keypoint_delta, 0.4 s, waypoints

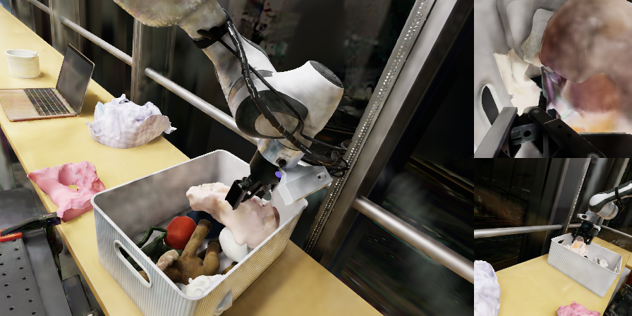R 107 404 521, -16 97 18, -72 1 -69, 75. Camera 538, 11 48 87, 98 -22 0

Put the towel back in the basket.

R466389506511501499494500504
